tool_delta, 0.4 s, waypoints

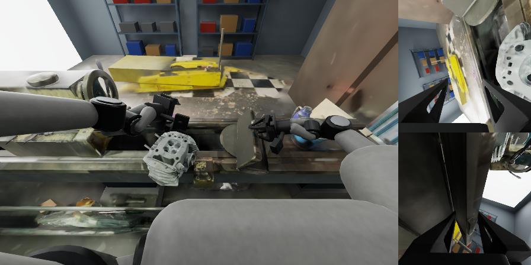R 227 405 403, -79 50 35, -51 -86 9, 45. L -91 312 403, 42 57 71, -29 82 -49, 70. Base. Camera 518, 0 72 70, 100 0 0

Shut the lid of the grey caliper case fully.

R499454477492501503491 L500500500500500500501 B500500500
